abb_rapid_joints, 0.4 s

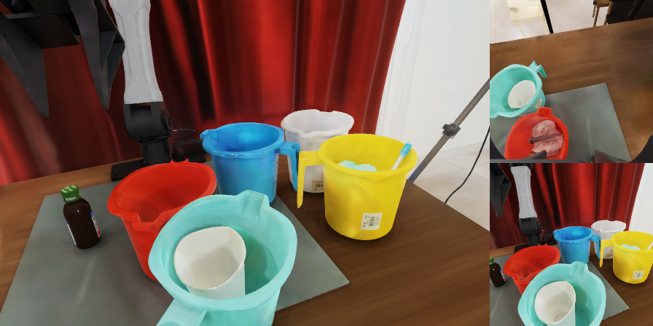R joints -14 74 80 -57 -3 -2, 295 -67 231, 61 -10 -78, -19 -98 -3, 58. Camera 654 5 310, -86 25 -45, 31 95 -7
MoveAbsJ [-14.2,73.9,79.9,-57.4,-3.1,-1.7], vmax, fine, tool0;
g_MoveTo 57.7;

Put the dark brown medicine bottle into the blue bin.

MoveAbsJ [-23.1,75.0,74.5,-63.9,-4.4,-6.4], vmax, fine, tool0;
g_MoveTo 54.2;
